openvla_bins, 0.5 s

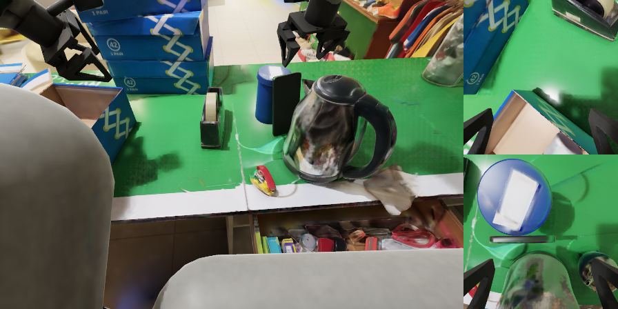R 164 -224 529, -7 49 87, 93 -28 23, 89. L -275 -189 474, 38 21 90, 50 77 -39, 88. Base. Camera 446, 0 -67 -74

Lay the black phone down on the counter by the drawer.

119 133 131 124 128 127 253 128 128 128 128 128 128 255 128 128 128
